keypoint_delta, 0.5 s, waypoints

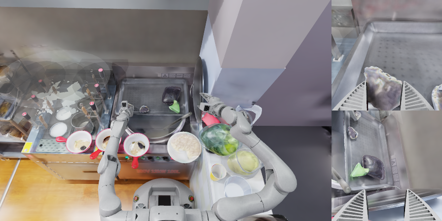R 240 998 780, -33 57 75, 13 -76 63, 70. L -277 1321 957, -5 60 80, 100 1 6, 61. Camera 1429, 2 82 57, 100 -2 0

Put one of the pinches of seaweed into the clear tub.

R500500500499504497500497503 L652432478550498475563499520
